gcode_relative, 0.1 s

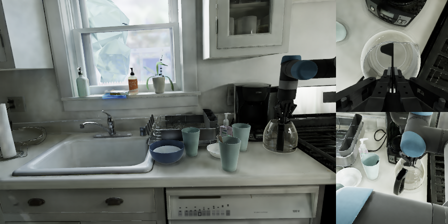R 606 -308 152, 5 -1 -100, -17 -99 0, 3. Camera 61 629 426, 86 -47 -22, -49 -87 -5

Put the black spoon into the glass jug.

G91 G1 X0.2 Y-0.3 Z0.3 A0.0 B0.0 C0.0 S17.4
